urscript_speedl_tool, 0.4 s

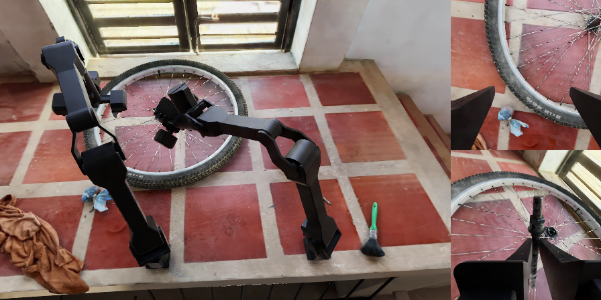R -193 631 582, -64 53 56, 43 -35 83, 7. L -383 579 541, -12 98 18, 98 9 18, 86. Camera 804, 0 81 58, 100 0 0

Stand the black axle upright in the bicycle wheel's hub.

speedl(in_tool([0.070, 0.187, 0.166, -0.34, 0.66, 0.81]), a=5) # right
rq_move(255) # right
speedl(in_tool([0.000, 0.000, 0.000, 0.00, 0.00, 0.00]), a=5) # left
rq_move(0) # left
